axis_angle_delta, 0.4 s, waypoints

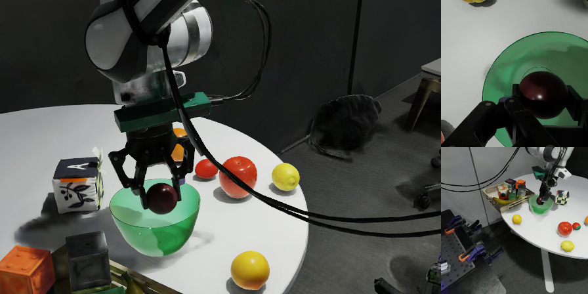R 646 -78 92, -19 9 -98, 65 75 -6, 53. Camera 197 559 576, 42 -79 -45, -88 -47 0

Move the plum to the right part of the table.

position: -0.6 -0.5 2.5; rotation: -0.55 -0.79 0.26 2.8; gripper: 1.3
